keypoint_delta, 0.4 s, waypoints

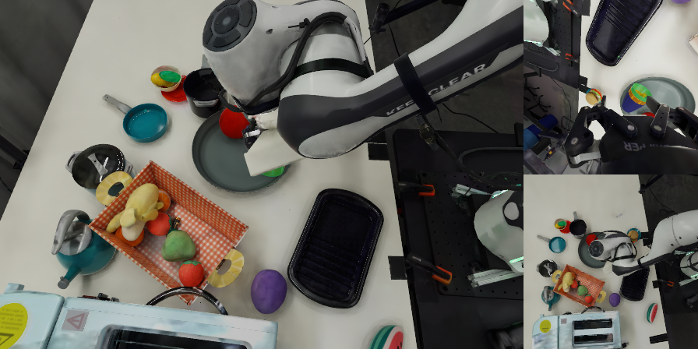R 63 565 356, 29 95 15, -93 31 -20, 88. Camera 731, 0 89 46, 100 0 0

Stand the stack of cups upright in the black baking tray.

R440544540506502466503493551
